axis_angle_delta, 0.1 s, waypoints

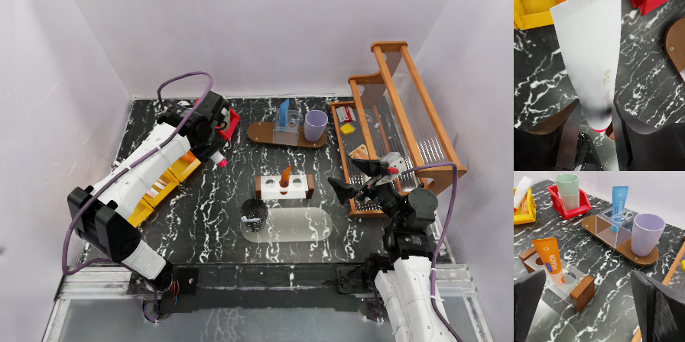R 245 -213 227, 80 60 5, 60 -80 -1, 90. L 330 161 208, 52 22 -83, 66 -72 22, 29. Camera -123 11 849, 51 2 -86, 0 -100 -2

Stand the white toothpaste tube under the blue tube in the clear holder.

right position: 0.0 0.1 0.0; rotation: -0.95 -0.32 -0.05 0.3; gripper: 9.0
left position: 0.4 -2.9 1.9; rotation: -0.15 -0.65 -0.74 16.7; gripper: 0.0
